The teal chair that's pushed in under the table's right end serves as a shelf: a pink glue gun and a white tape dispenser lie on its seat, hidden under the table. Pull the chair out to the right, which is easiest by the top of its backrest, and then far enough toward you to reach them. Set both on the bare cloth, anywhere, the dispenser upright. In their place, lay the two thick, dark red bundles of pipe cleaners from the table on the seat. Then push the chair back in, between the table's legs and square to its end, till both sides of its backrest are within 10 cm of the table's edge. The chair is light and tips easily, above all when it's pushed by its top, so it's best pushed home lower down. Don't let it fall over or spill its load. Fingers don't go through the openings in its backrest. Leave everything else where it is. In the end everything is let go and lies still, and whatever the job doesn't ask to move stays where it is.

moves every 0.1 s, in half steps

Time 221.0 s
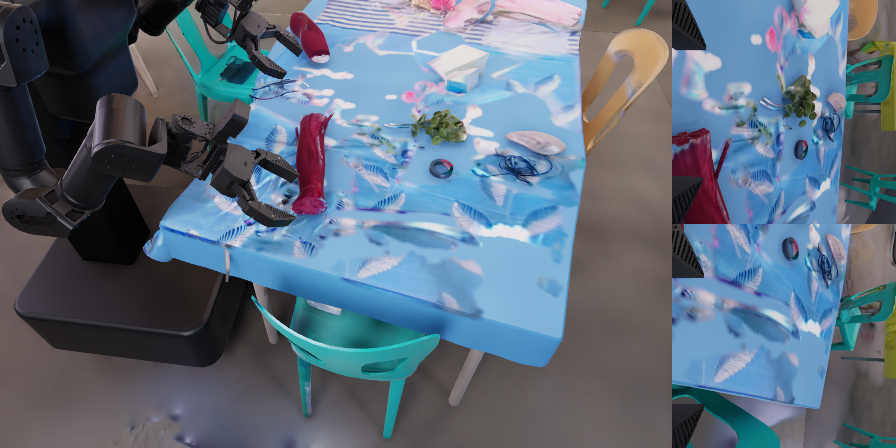C550 R481670405579561501501501400108e362660402 L474669520578557474469498405108e351655563

R501504472504506508489
R499508446506512516489
R506504404510522522470
R505510366511530532475
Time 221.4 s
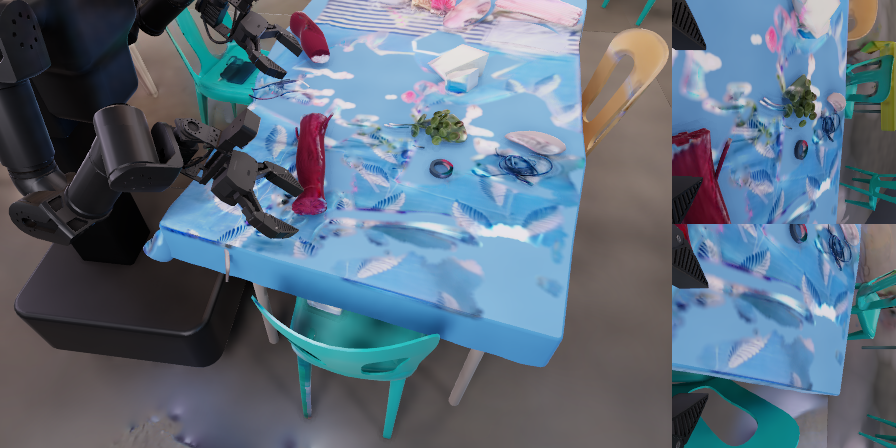C550 R481673396572570498493504400089e369657396 L474669520578557474469498405108e351655563

R503520338513534538471e576434382
R504524320515536540482e572422379
R504530314515536538488e556416387
R503532340509528528494
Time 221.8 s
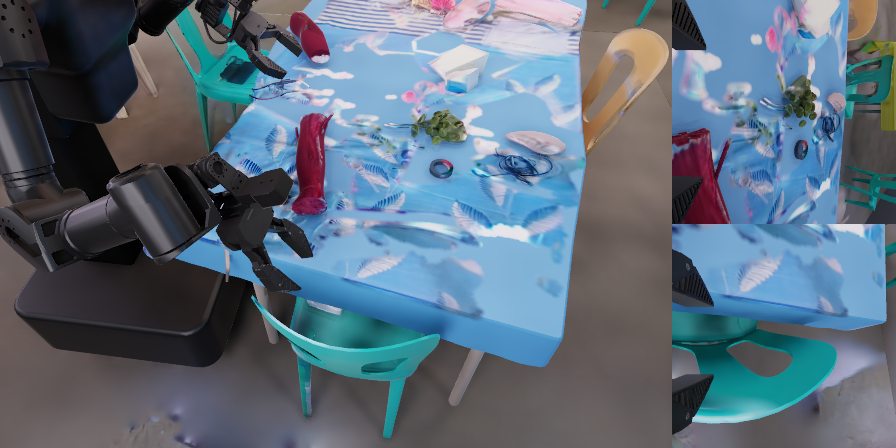C550 R481679365552585492471509405064e380644376 L474669520578557474469498405108e351655563

R500536392508516520500
R502530416506512516500e517444448
R501520440504510512500e505450452
R499512456500506508500
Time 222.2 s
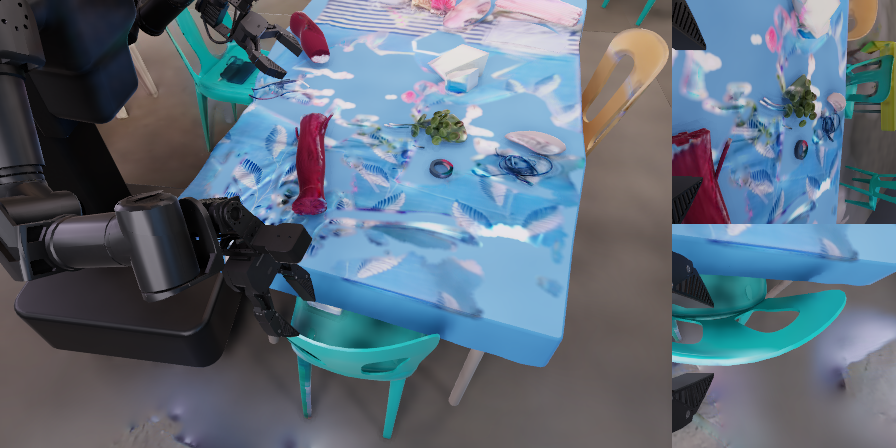C550 R481684350542590492462509408063e383635367 L474669520578557474469498405108e351655563

R500508484
R500502494
hold
hold
R510524498
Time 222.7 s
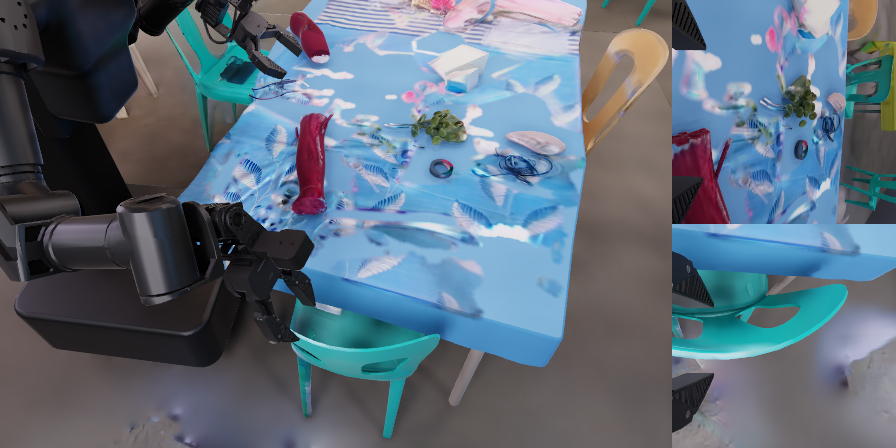C550 R482686348541591492462509408063e384633366 L474669520578557474469498405108e351655563

R520548496
R526572497
R532588497e514490496
R530586497e520490500
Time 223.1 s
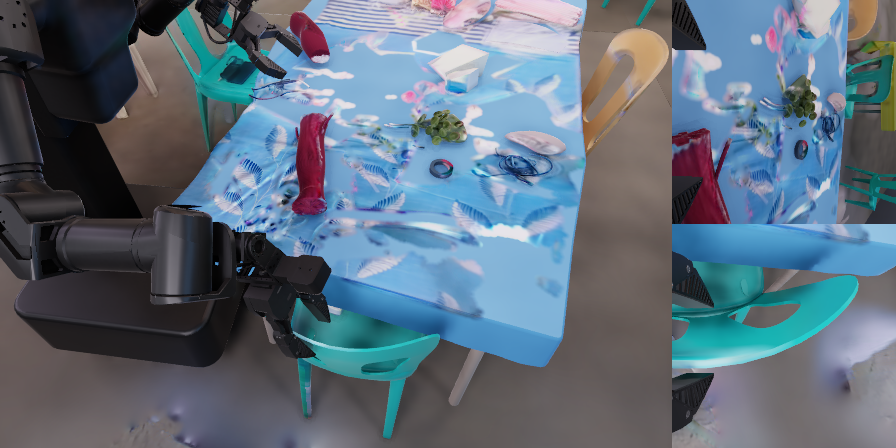C550 R488701347542591492462510408063e386633367 L474669520578557474469498405108e351655563

R524578490
R520552496
R514536502
R508516500500502500460
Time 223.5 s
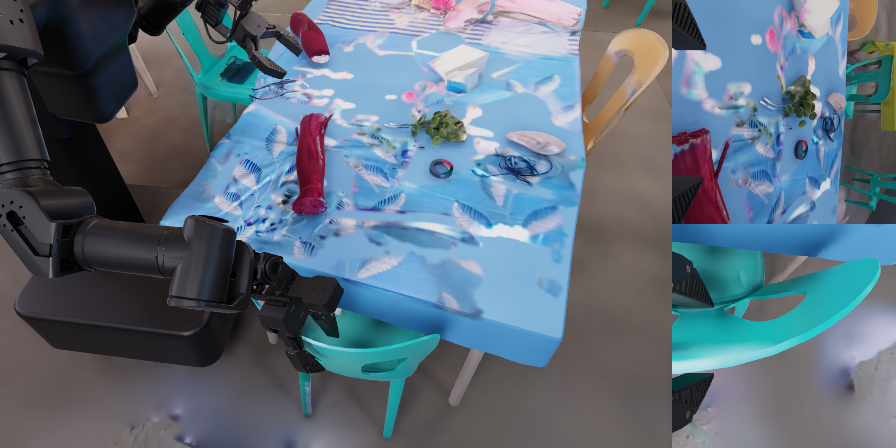C550 R491711346541591491461509408058e390633368 L474669520578557474469498405108e351655563

R502504502500502500460
R502498502500500500460
R504498506502500500465
R504502508502500500474
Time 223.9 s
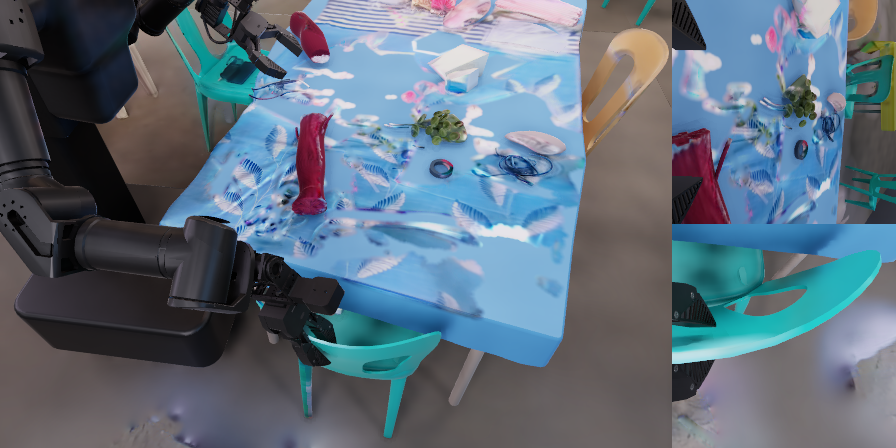C550 R491710345541591491461509408026e390632368 L474669520578557474469498405108e351655563

R502504506502500500475
R502504506500500500475
R502502506
R502502506
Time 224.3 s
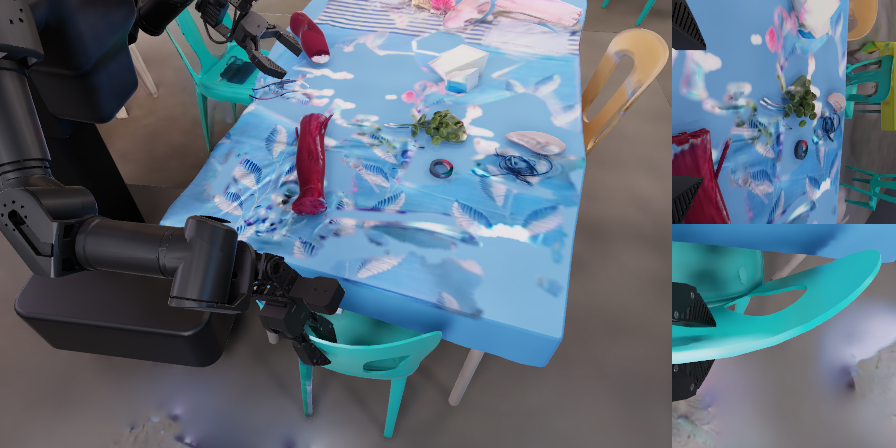C550 R491710346541591491461509408026e390632368 L474669520578557474469498405108e351655563

R500504504
R500504504
R500504504
R500504504
R500502504
R500504504
R500504504
R500504504
R500504504
R500504504
R500504504
R500502500
R498502498
R496502490
R496500484
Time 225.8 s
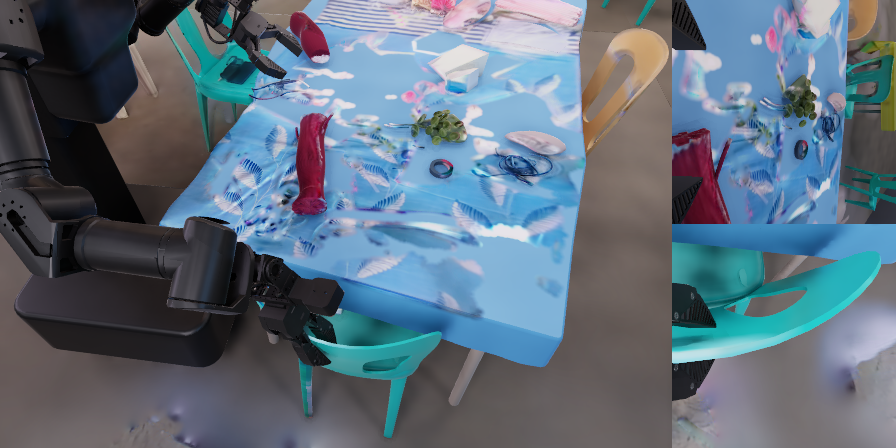C550 R491711345541591492461510408025e390632368 L474669520578557474469498405108e351655563

R493498474
R493494466
R487488454
R479484440492504502479
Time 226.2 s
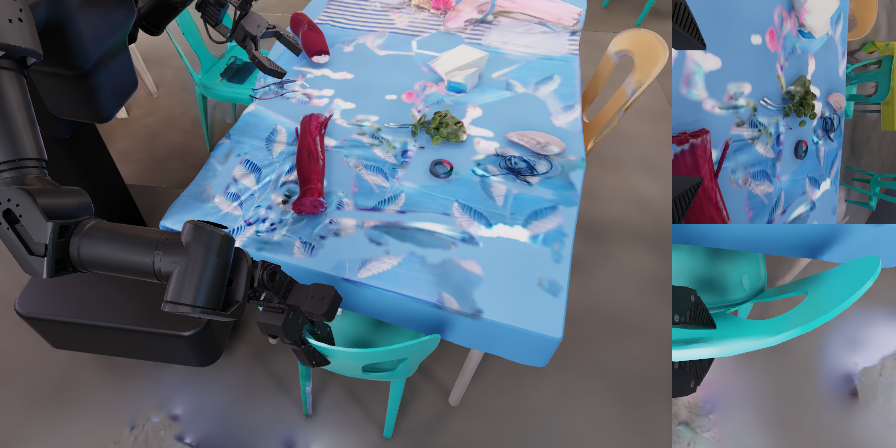C550 R491711345541591496463513408022e390631367 L474669520578557474469498405108e351655563

R469482429490506502479
R463480427490508502479
R457478431492510500490
R453480431492512500490
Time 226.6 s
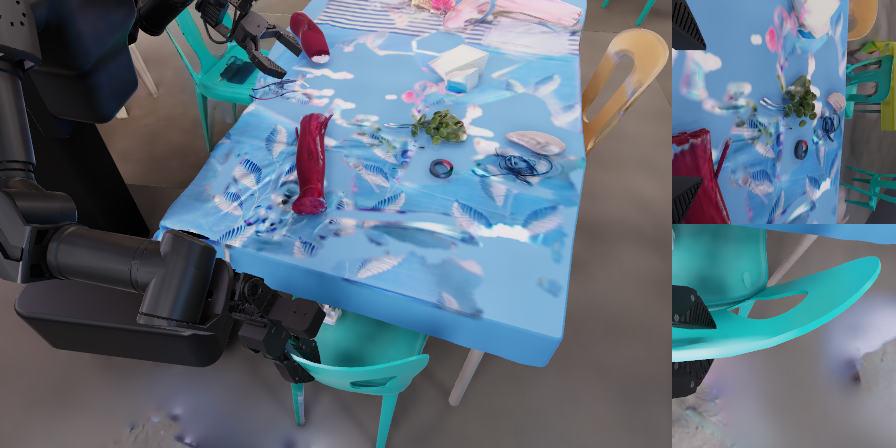C550 R482710336540592493459511409022e384630363 L474669520578557474469498405108e351655563

R447480431492514500490
R443478431492514500490
R439478431492514500490
R439478431492516498490
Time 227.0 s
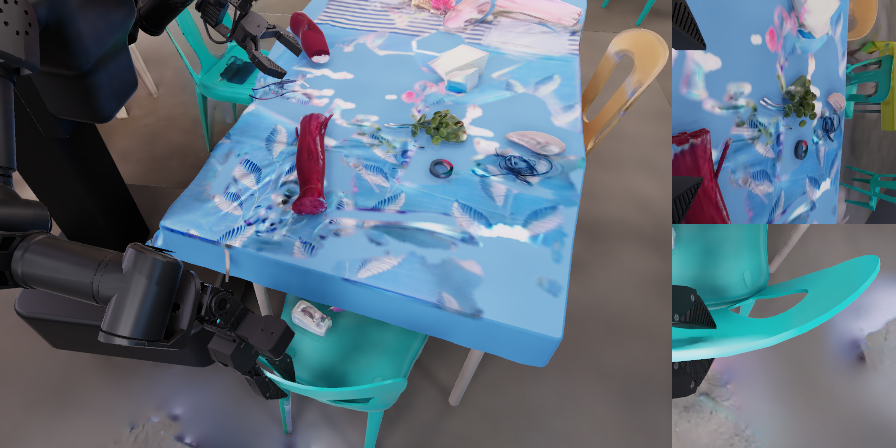C550 R471709329538592490452510413023e374630360 L474669520578557474469498405108e351655563

R437478435492516498490
R437478437492516498490
R435476439492514498490
R435476441492514500490
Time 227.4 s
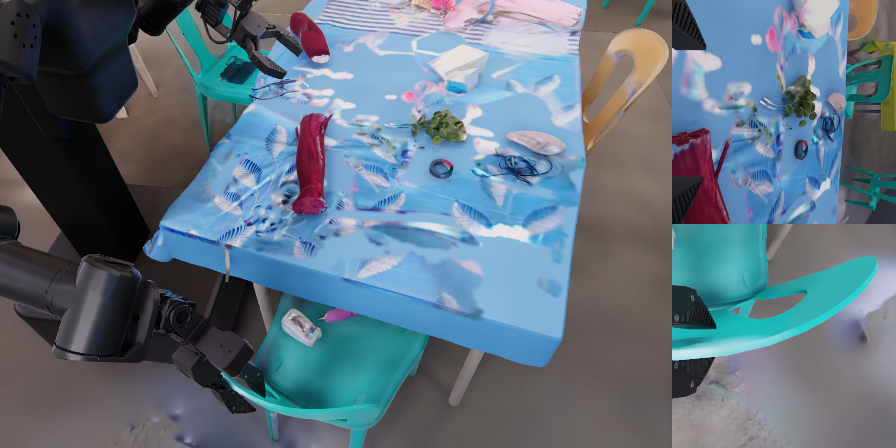C550 R458708323537592486445510417022e363630359 L474669520578557474469498405108e351655563

R433476441492516500490e450504503
R433476443492514500490e450506507
R433478447492514498490
R433478449492514498490
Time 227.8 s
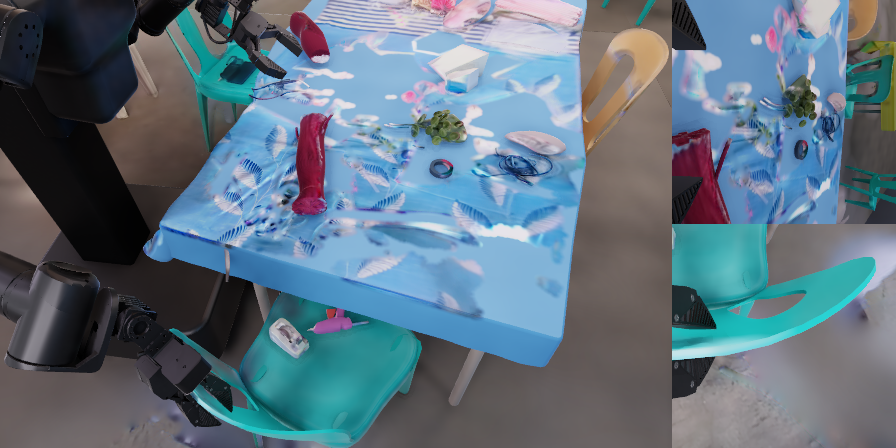C550 R446707317536592483439510421022e354631360 L474669520578557474469498405108e351655563

R433478449494516500490
R433478449494516500490
R433478451492514500490
R433478453492514500490
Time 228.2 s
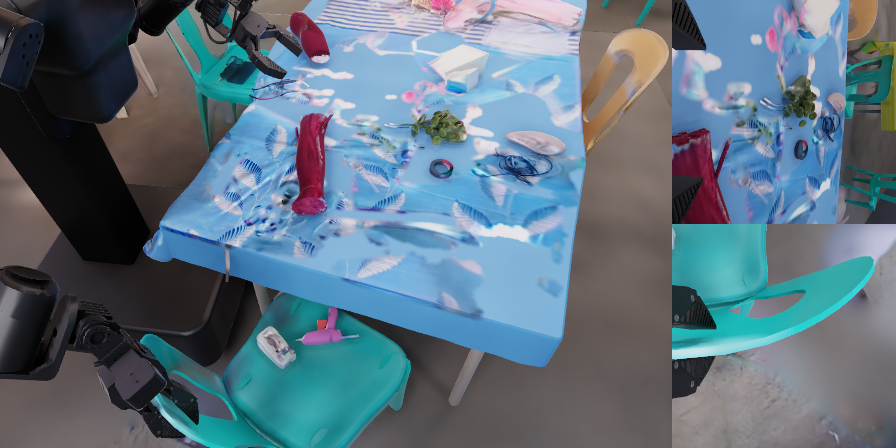C550 R431707312534592480432509427022e343631363 L474669520578557474469498405108e351655563

R431476453492514500490
R431476453494512500490
R431478455494512500490
R431478457494512500490
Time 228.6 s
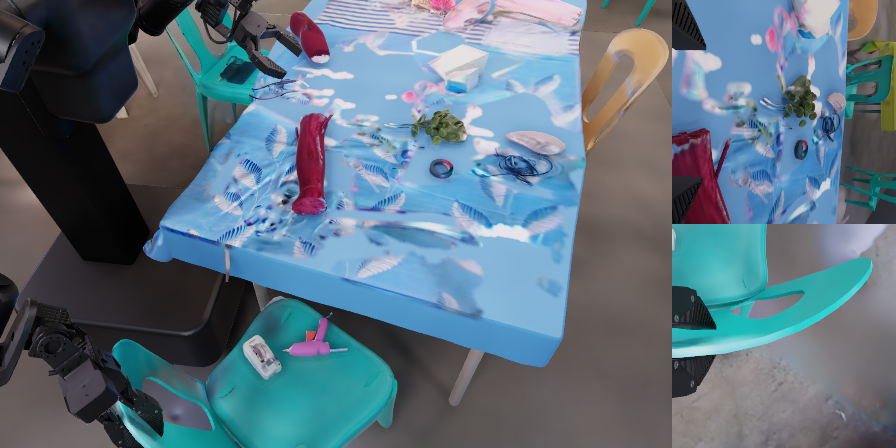C550 R417705307533592478427510433021e334631366 L474669520578557474469498405108e351655563

R429480457492514500490
R427478456492514500490
R427478456492512500490
R427476454492512502490
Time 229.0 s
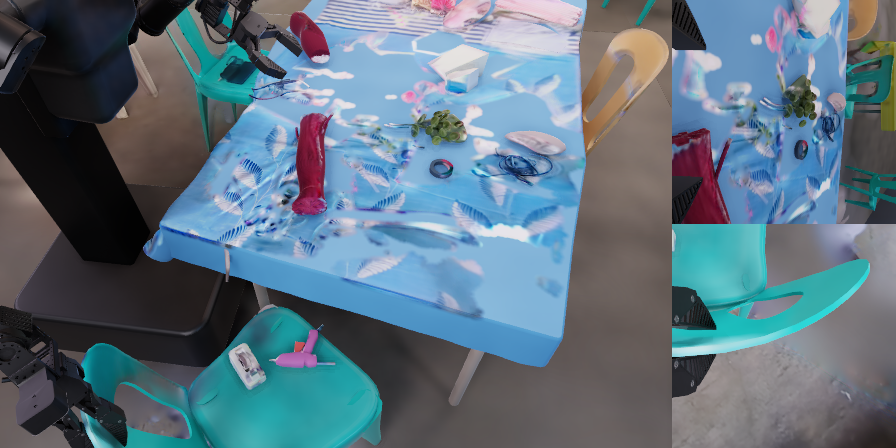C550 R403705304531592475422510438021e327630370 L474669520578557474469498405108e351655563

R427478456494512502490
R427478458494512502490
R425480458494512502490
R425480458492510500490
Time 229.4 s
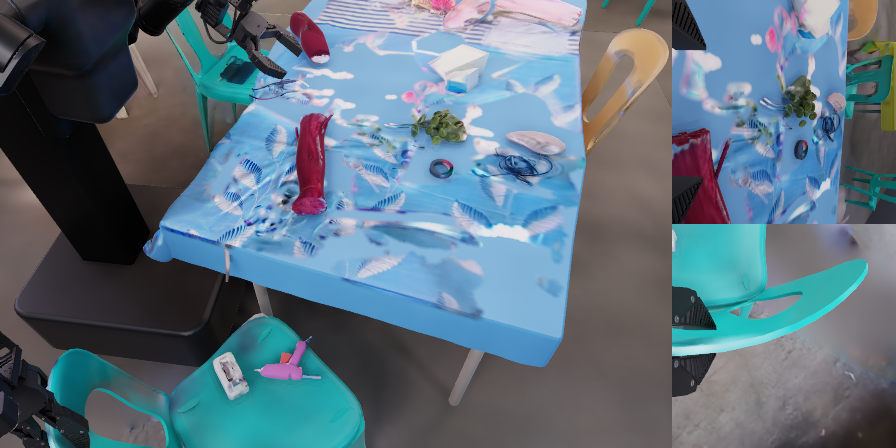C550 R392704300529592474419510443020e321629373 L474669520578557474469498405108e351655563

R451482465492508500490
R457484465494508502490
R459484465494506500490
R451486463494506502490
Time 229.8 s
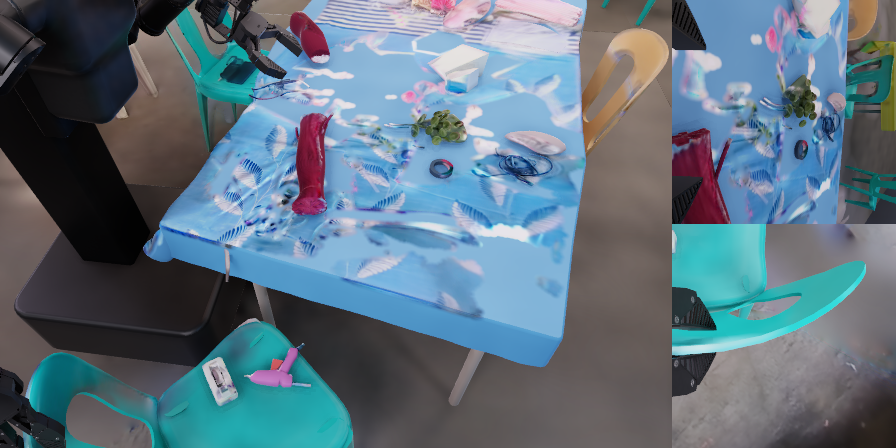C550 R382704298529592473417511446020e317626375 L474669520578557474469498405108e351655563

R457486463494508502490
R465486467492506502490
R471486469492504502490
R475484469494504502490
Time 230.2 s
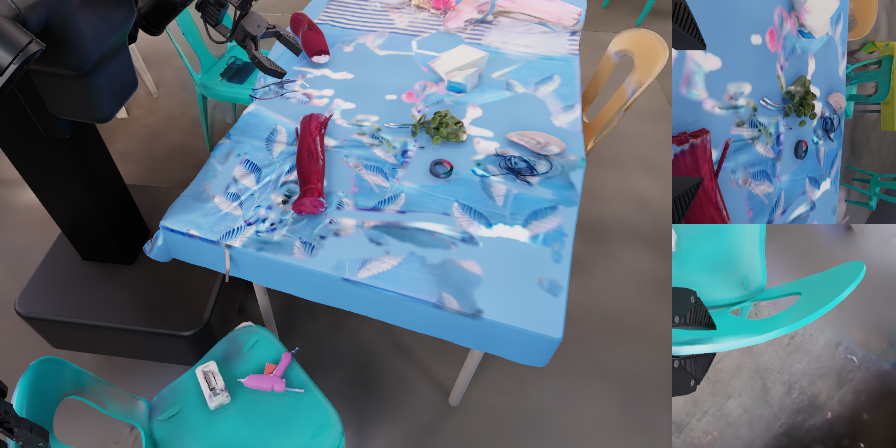C550 R376704296529592473416511447020e314625376 L474669520578557474469498405108e351655563

R479482470494504502490
R481482472492504502490
R481484474492504502490
R479484472494504500490
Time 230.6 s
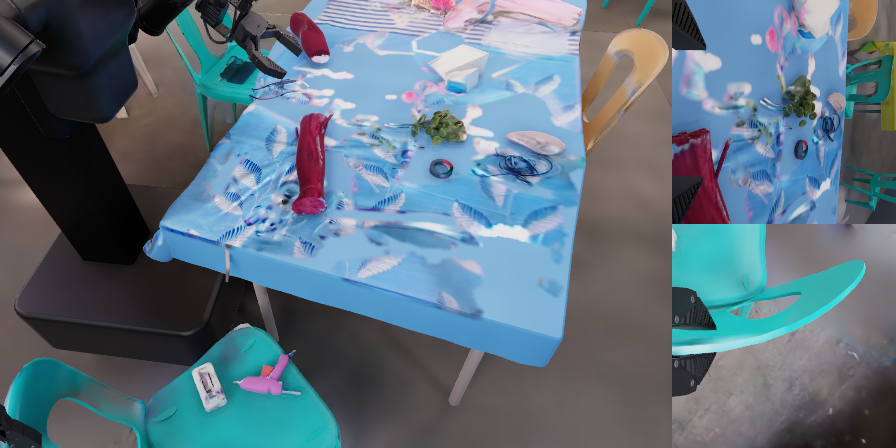C550 R374704295528592472415511448020e314624376 L474669520578557474469498405108e351655563

R483484472494504500490
R487482474492504502539
R492482476492502502539
R498486484496500500534
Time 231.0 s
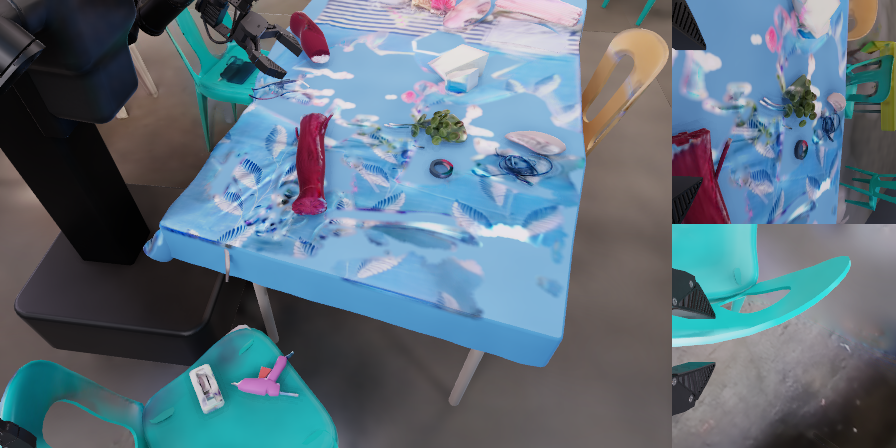C550 R372702292527591469414509450048e313624376 L474669520578557474469498405108e351655563

R500498498500500500516
R498498498500500500505
hold
hold
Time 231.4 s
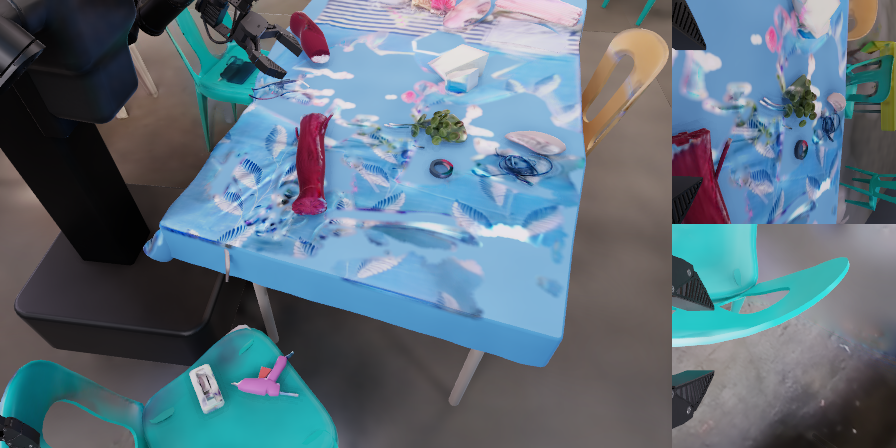C550 R372702292528591469414509449058e313623376 L474669520578557474469498405108e351655563

hold
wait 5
R490478504
R478454506
R468418511
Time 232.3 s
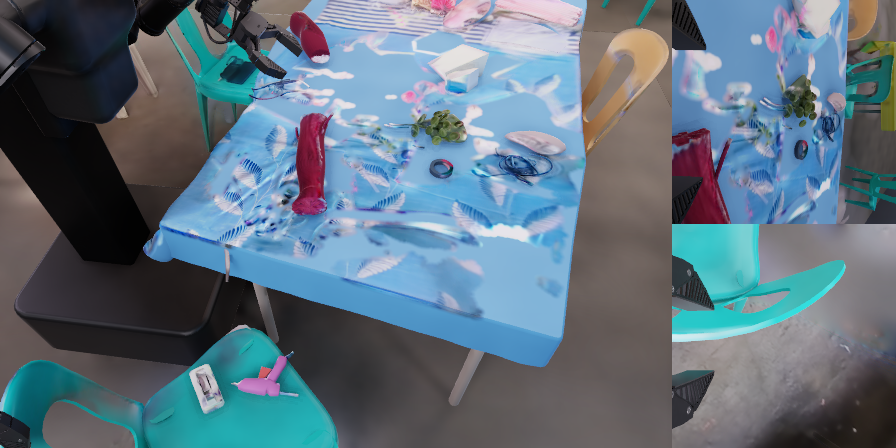C550 R369695293528591470414509449058e311622377 L474669520578557474469498405108e351655563

R464394519
R515416540
R569450559e492496508
R609494570e502502498
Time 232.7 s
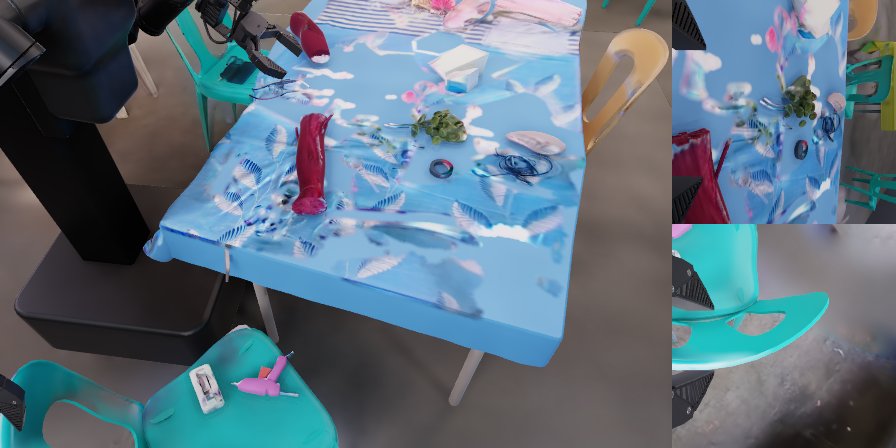C550 R375681302528591468414509450058e309621378 L474669520578557474469498405108e351655563

R599528570502498504500
R589572562506498506516
R581596548508498506516
R565612547508500506522
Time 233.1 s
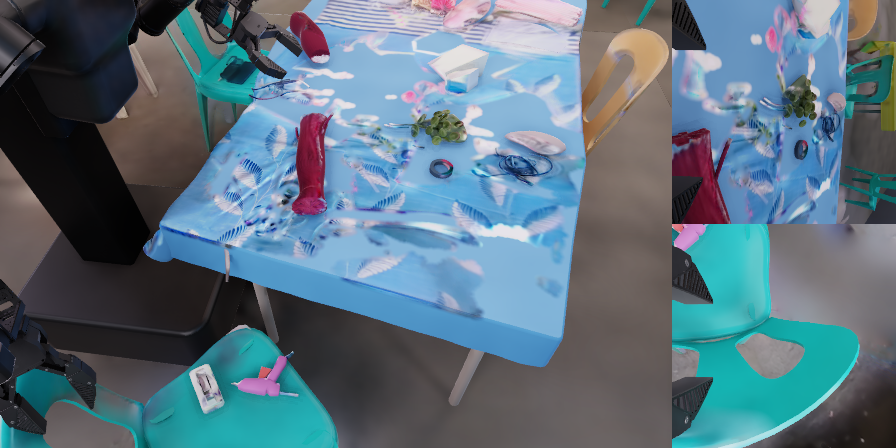C550 R389693311523593470413506451070e313625377 L474669520578557474469498405108e351655563

R559614551508500506515
R553610567510500506513
R550604575508500506507
R546600585508500504500
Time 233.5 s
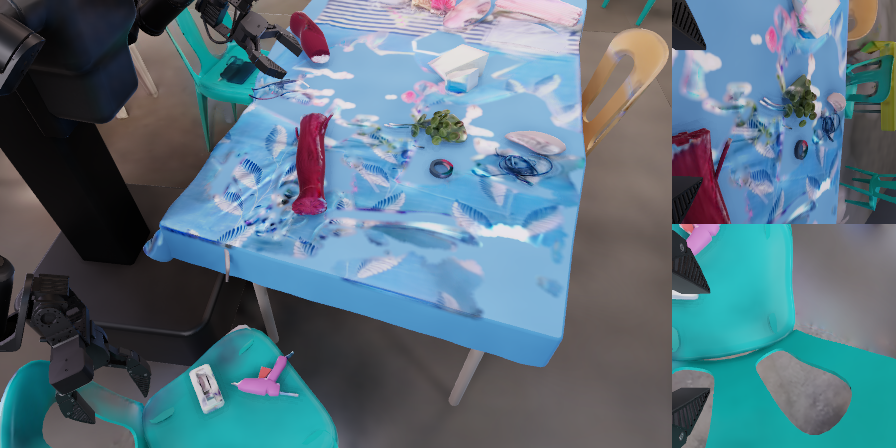C550 R400717324518595474413503451087e322636379 L474669520578557474469498405108e351655563

R544596593508500504500
R542592595506500506500e539558545
R544592597508500504500e543556547
R548590597508500502500
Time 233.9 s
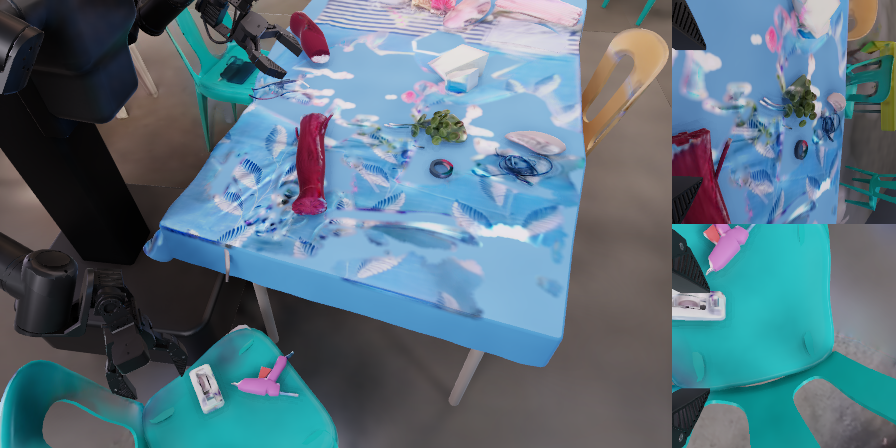C550 R407736341513597478412501452088e329646387 L474669520578557474469498405108e351655563

R544586591506500504500
R540574581506500504500
R535560567506500502500
R525540545
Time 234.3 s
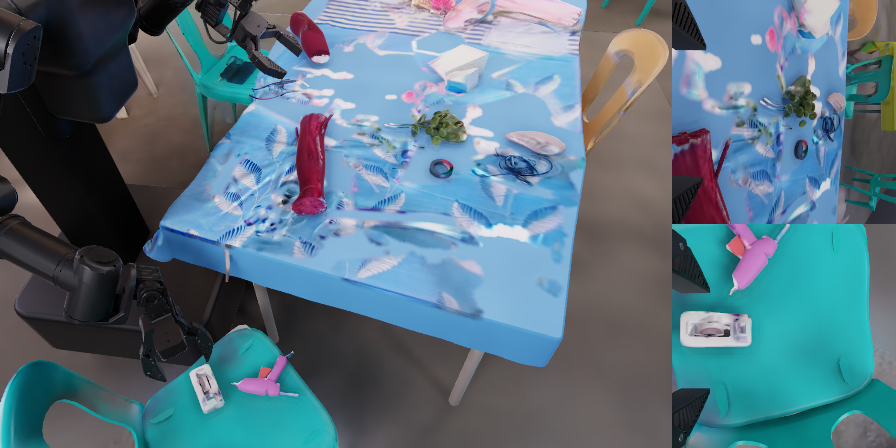C550 R413750355510598481412500452088e336652393 L474669520578557474469498405108e351655563

R517528532
R512514516
R508504510
R506498502
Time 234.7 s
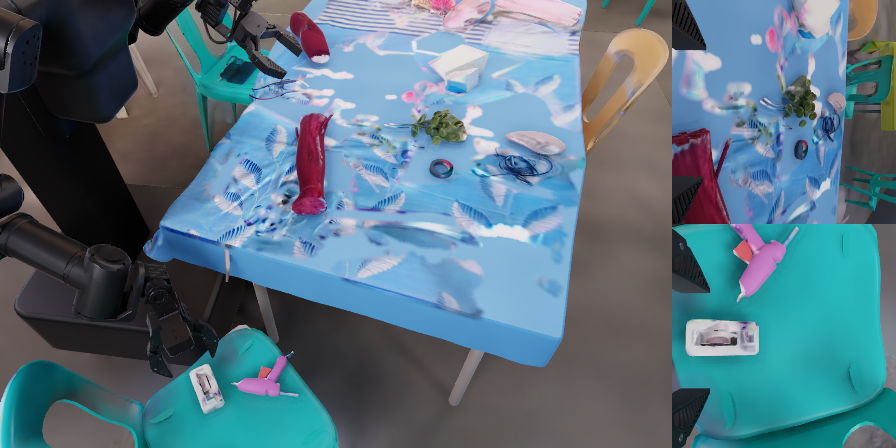C550 R414753358510598481412500452088e338653395 L474669520578557474469498405108e351655563

R506498502
R506498502
R506498502
R506498502
R504500502
hold
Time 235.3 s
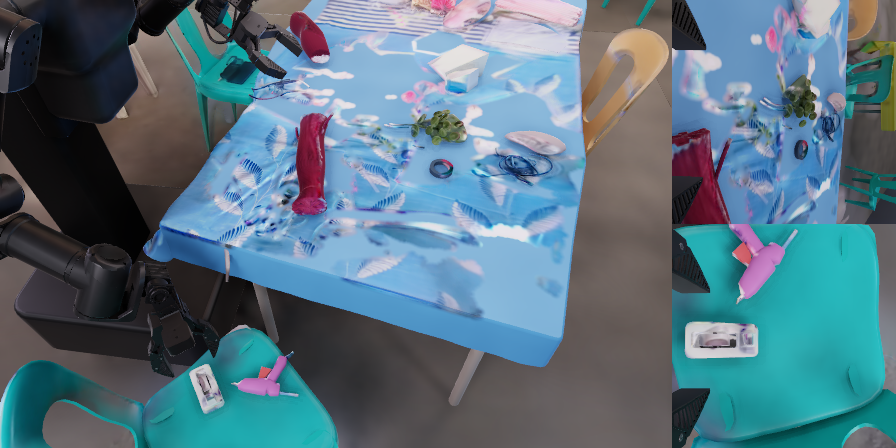C550 R415753358511598481412501452088e338654395 L474669520578557474469498405108e351655563

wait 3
R502528498
R502556494
R500580494502498502500
R502590490
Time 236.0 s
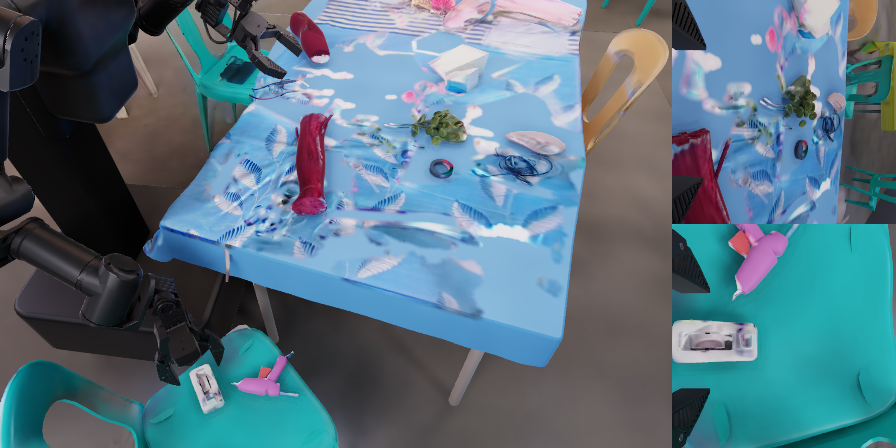C550 R415763358511598482413501452088e342655394 L474669520578557474469498405108e351655563

R504578490
R504564494
R504546494
R502536496
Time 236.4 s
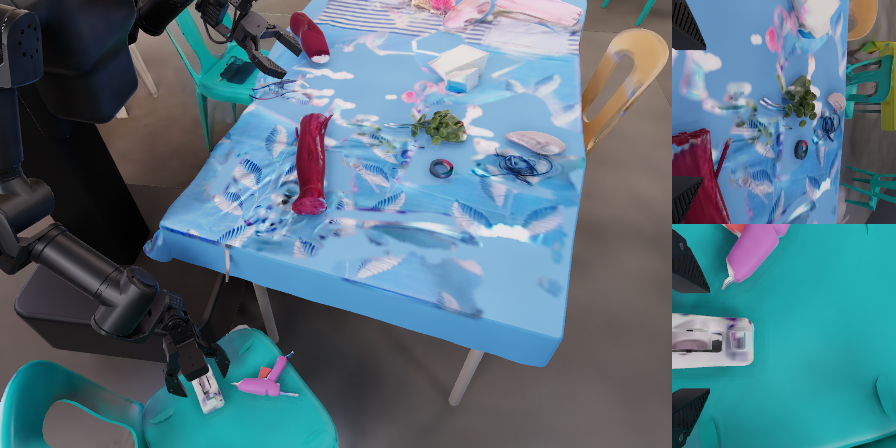C550 R416777356511598482413501451088e352657394 L474669520578557474469498405108e351655563

R500520498500500502460
R500506500500500502460
R500500500500500500460
R498500500500500500460
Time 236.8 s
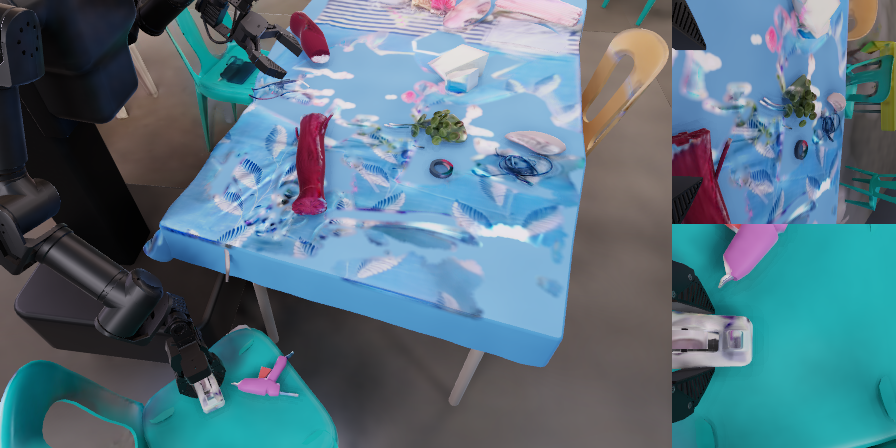C550 R416779356510598482413500451052e355657394 L474669520578557474469498405108e351655563

R498500500500500500460
R498500500500500500460
R498500500500500500460
R498478500
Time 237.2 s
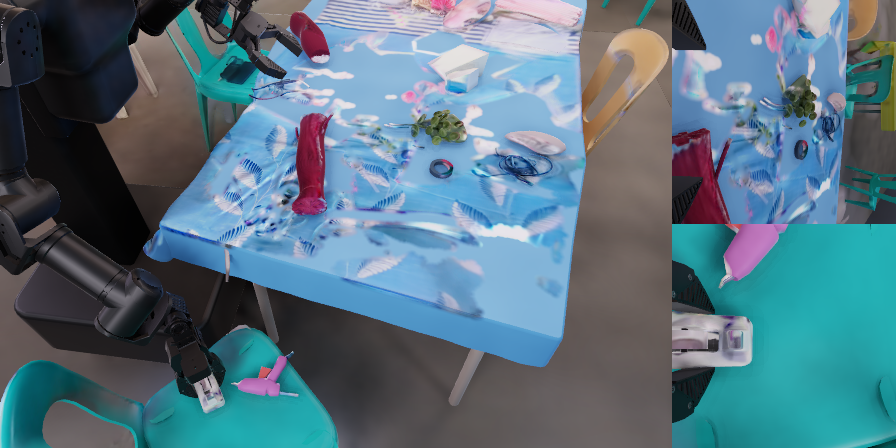C550 R416779356510598482413500451052e354657394 L474669520578557474469498405108e351655563

R498456500
R500440496
R500434492
R500450492
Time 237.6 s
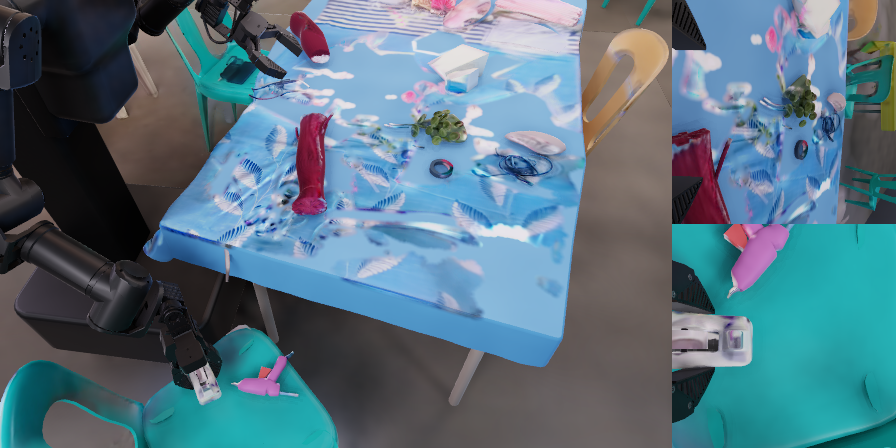C550 R416767357510598482413500451052e347656393 L474669520578557474469498405108e351655563

R498466492
R498484496
R500492496
R500498496
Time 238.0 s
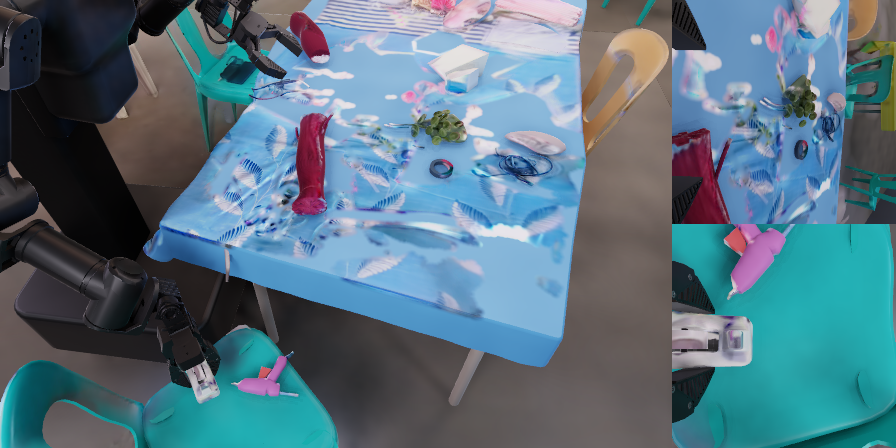C550 R416764356510598482413500451052e345655393 L474669520578557474469498405108e351655563

R500498496
R498498496
R498498496
hold
hold
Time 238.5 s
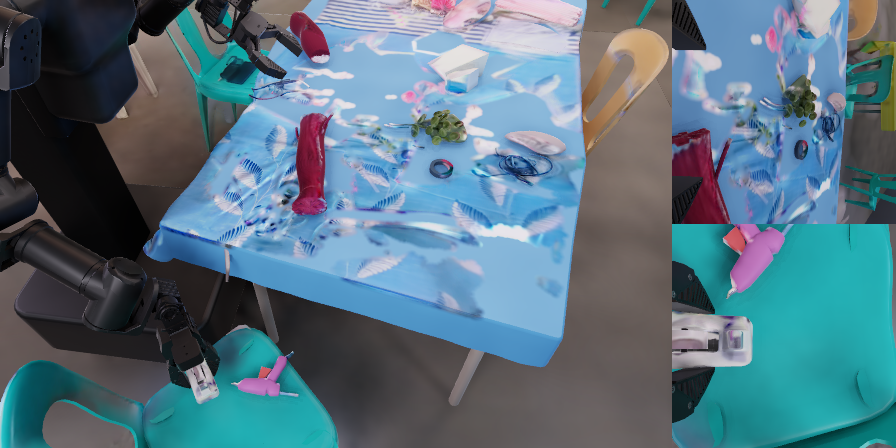C550 R416764356510598482413500451052e344655393 L474669520578557474469498405108e351655563

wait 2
R504474504500494500490
R508450506500488500490
R516414506498482498490
R516390510498478498490
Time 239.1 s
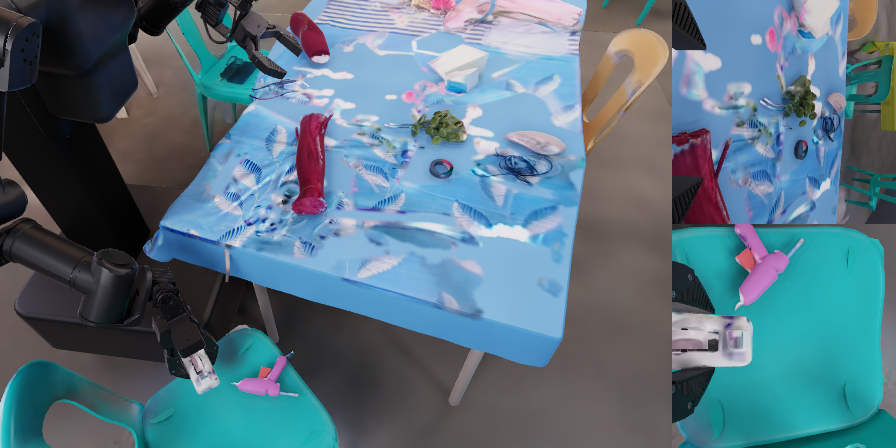C550 R418751358512598484418500443052e340653390 L474669520578557474469498405108e351655563

R520378510498474498490
R520376510498472498490
R522376510498474496490
R520376510498474496490
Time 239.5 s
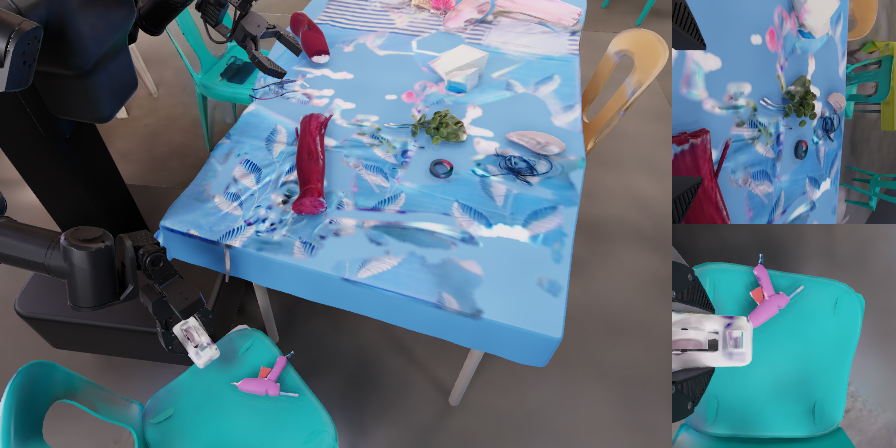C550 R421726362516598486430501428052e336648384 L474669520578557474469498405108e351655563

R524378516498472498490
R528378523496470498490e511470450
R537388543496468496490
R543398559498466496490
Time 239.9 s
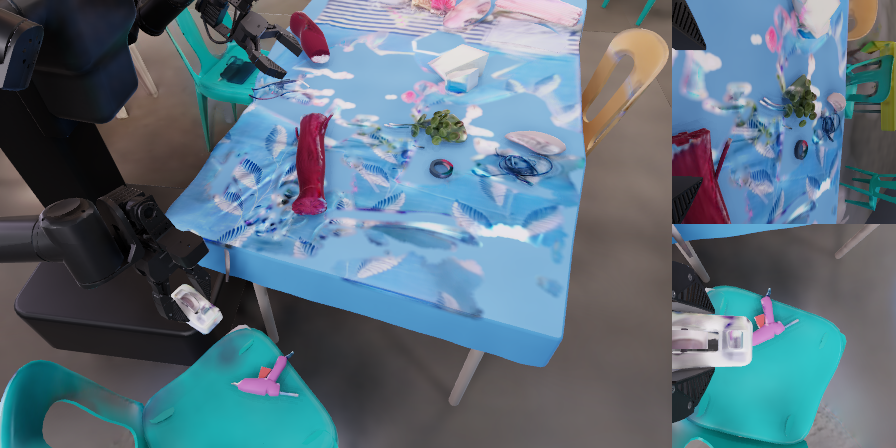C550 R427702369519597489448501415052e339641374 L474669520578557474469498405108e351655563

R548422585500464498490e541448429
R552440597498464498490e556444427
R548462611498464498490
R550478615498466498490
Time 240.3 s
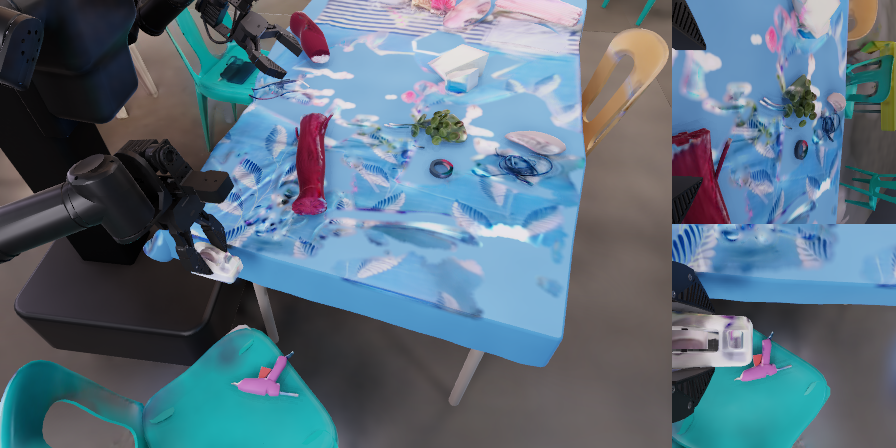C550 R436692389522597493470500405052e351634364 L474669520578557474469498405108e351655563

R554484621500468498490e596492482
R556484621500468498490e606494492
R554486617498468498490
R556486621500470496490
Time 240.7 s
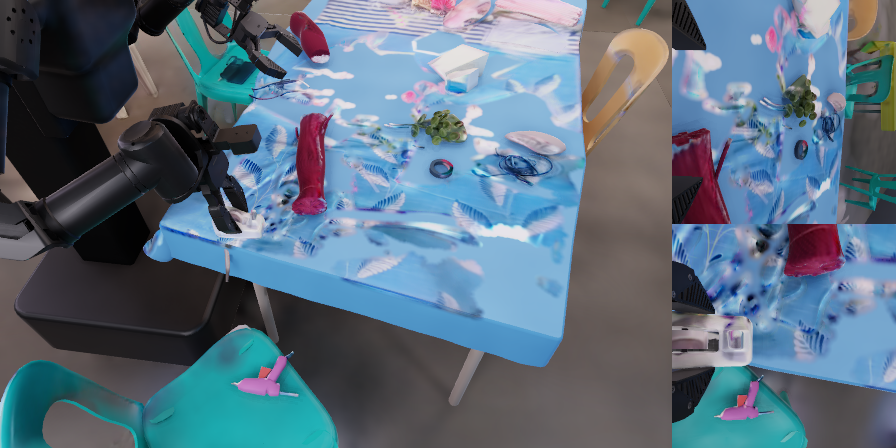C550 R445690410524597497489500401052e368635363 L474669520578557474469498405108e351655563

R546510599500476496490e590500520
R535534569500482498490e562502521
R517548532498490500490
R506550512
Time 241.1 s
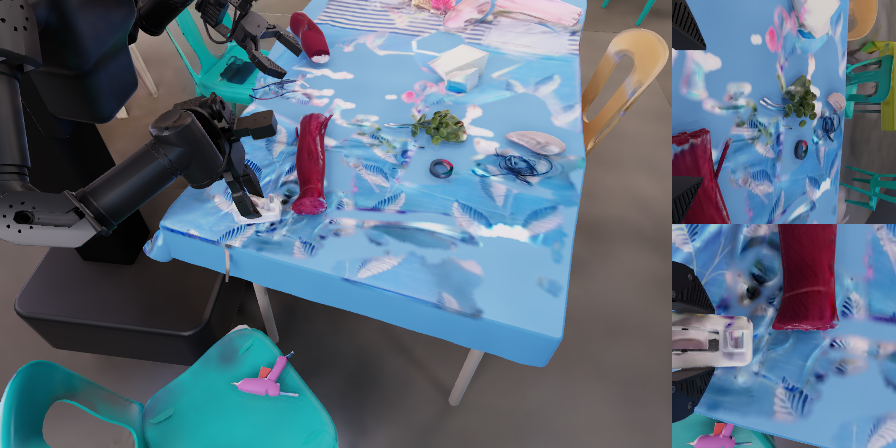C550 R452696425526597500502500400052e381636367 L474669520578557474469498405108e351655563

R500542502e502492494
R496536502e504488490
R502516496500500500532
R502506496500502500532
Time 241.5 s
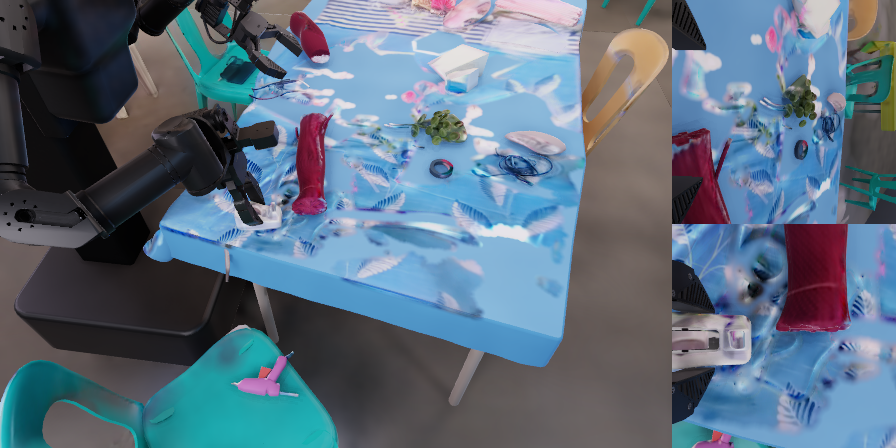C550 R452701425526597501502500400061e381635367 L474669520578557474469498405108e351655563

R500504498500502502529
R498504500500500502513
hold
hold
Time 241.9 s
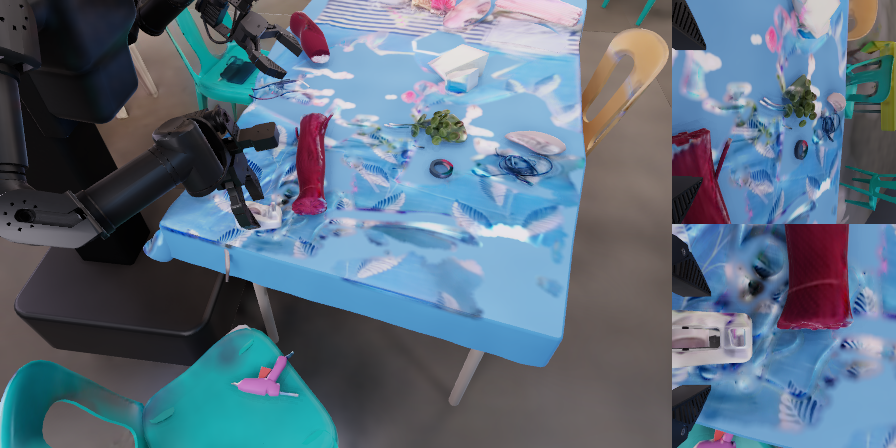C550 R451701425525597501502500400083e381635366 L474669520578557474469498405108e351655563

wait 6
R500470500
R500442500
R516412510500486490500
R526400521502472484500e537444471
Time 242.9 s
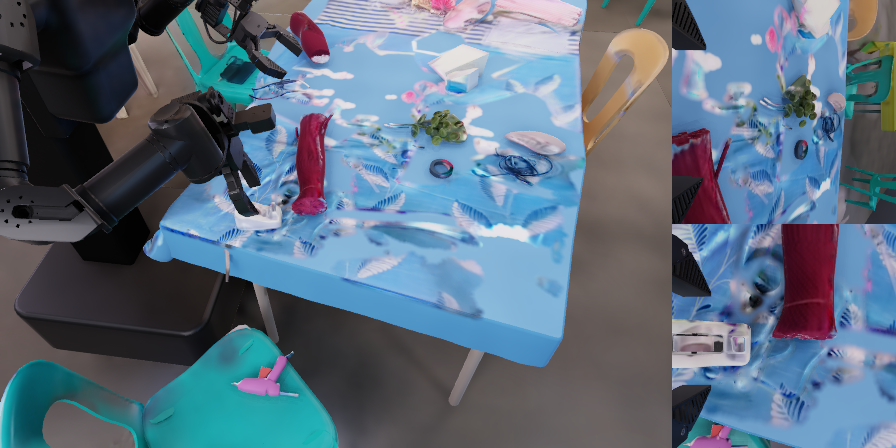C550 R452690427527596504509501400083e384632365 L474669520578557474469498405108e351655563

R535426533504456480500e537446475
R541460535504444476500
R537482541504442478506
R537484539504446476506
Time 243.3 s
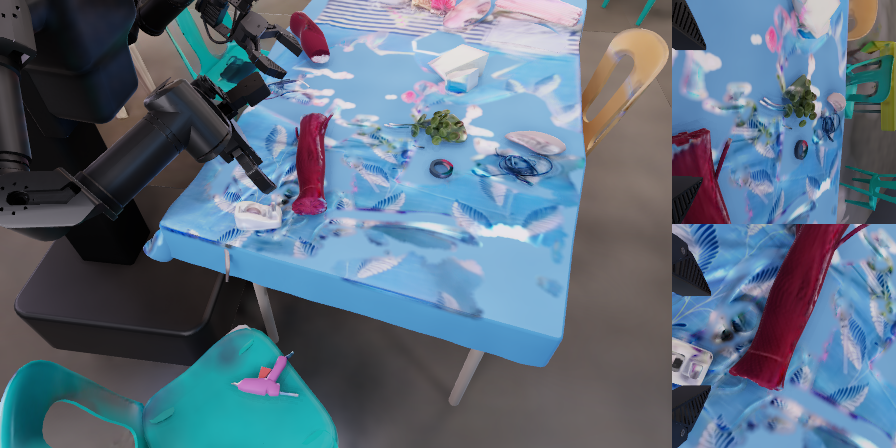C550 R459682436537591521548501412085e389626362 L474669520578557474469498405108e351655563

R539484543506444476508
R533486545506444478505
R533486545506444476505
R531488549506440476500e495454468
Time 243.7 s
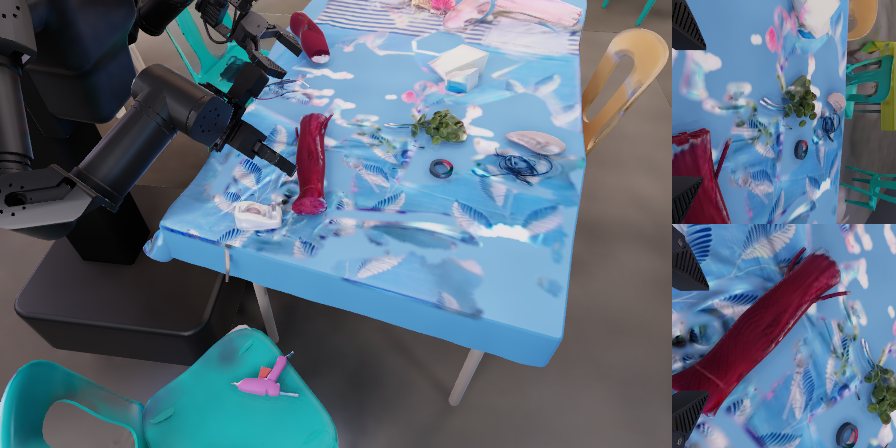C550 R467680445539583540577495436092e389625362 L474669520578557474469498405108e351655563

R531488551507434474505e499446468
R529490549505432474500e502458478
R525496541502436476505
R527500537502444478500
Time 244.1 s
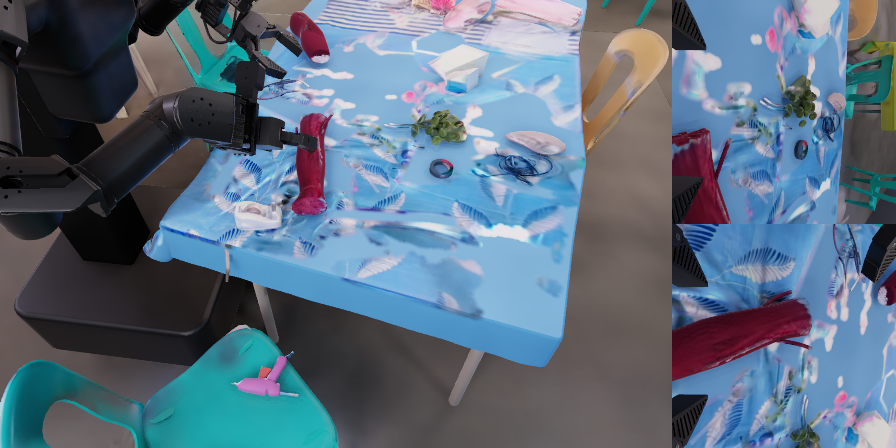C550 R473677456529574560595481477097e391618359 L474669520578557474469498405108e351655563

R525500529504458484500
R522498524504466488500
R516498516502478490500
R512498510500488494500
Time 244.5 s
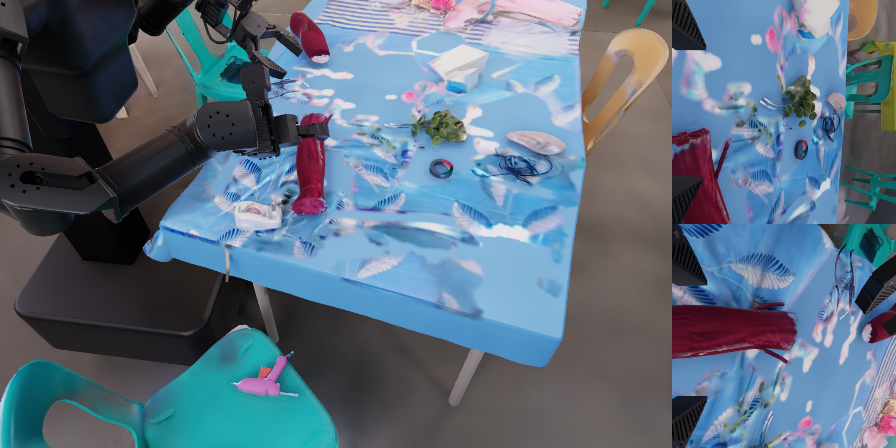C550 R477677460521571567596473497098e394619361 L474669520578557474469498405108e351655563

R504500506500494498500
R504498502
hold
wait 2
R502524506500498500500
